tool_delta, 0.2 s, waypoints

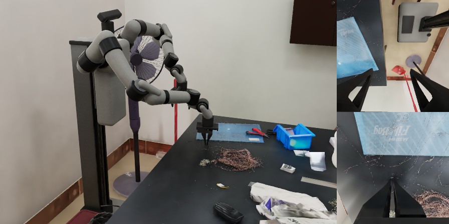R 183 800 1760, -3 100 0, 99 3 -12, 5. L 66 692 1988, -2 100 0, -94 -2 35, 89. Camera 815, 0 34 94, 100 0 0

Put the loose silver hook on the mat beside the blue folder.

R501503502498500501515 L500500500500500500499
